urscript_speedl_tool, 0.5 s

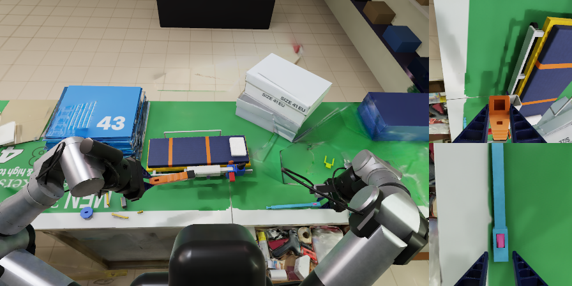R 448 905 380, -28 96 -2, -6 0 100, 28. L -174 714 364, 30 90 31, -26 -24 94, 23. Camera 922, 3 81 59, 100 -4 0

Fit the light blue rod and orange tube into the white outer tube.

speedl(in_tool([0.000, 0.000, 0.003, 0.00, 0.01, 0.00]), a=5) # right
rq_move(255) # right
speedl(in_tool([0.000, 0.000, 0.000, 0.00, 0.00, 0.00]), a=5) # left
rq_move(255) # left
